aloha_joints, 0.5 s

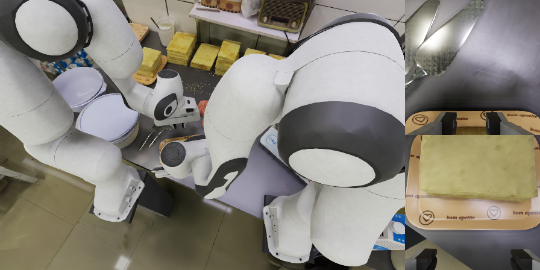R joints 74 18 2 -148 -38 168 138, 79 88 70, 13 4 -99, 34 -94 1, 69. L joints -8 9 -22 -162 -12 165 6, 285 161 69, -14 -5 -99, 34 -94 0, 27. Camera -124 -42 802, 46 10 -88, 19 -98 -2
[-0.142, 0.157, -0.390, -2.836, -0.204, 2.883, 0.112, 0.35, 1.284, 0.315, 0.040, -2.584, -0.671, 2.926, 2.414, 0.88]

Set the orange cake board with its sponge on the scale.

[-0.213, 0.312, -0.313, -2.810, -0.128, 3.013, 0.054, 0.38, 1.372, 0.437, -0.071, -2.540, -0.785, 3.017, 2.526, 0.92]
